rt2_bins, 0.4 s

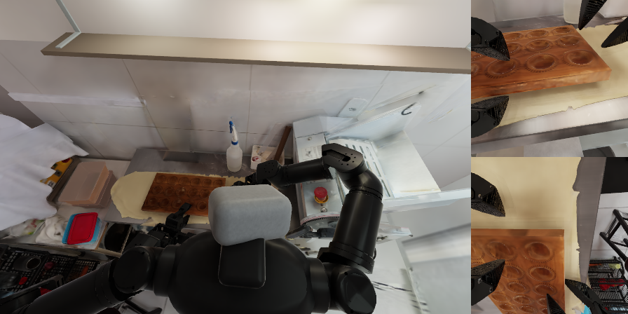R 345 98 48, -1 64 -77, 4 77 63, 63. L 267 263 39, 69 -18 -70, -68 16 -72, 52. Camera -18 10 942, 57 5 -82, 8 -100 0

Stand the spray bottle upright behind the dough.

0 128 122 134 128 128 128 76 124 129 129 128 128 127 111
